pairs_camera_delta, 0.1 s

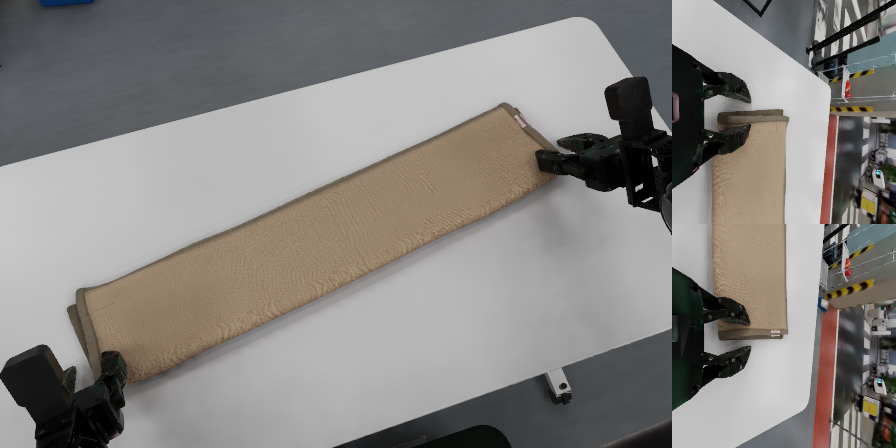R 361 -126 994, -32 -26 91, 89 -41 19, 38. L -350 200 838, -32 -26 91, 89 -41 20, 39. Camera 858, 0 -44 -90

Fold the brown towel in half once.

R: position x=+0 y=+0 z=+0 grip=+1 | L: position x=+2 y=+3 z=+2 rotation rx=-0.4 ry=+0.2 rz=+0.0 grip=-1
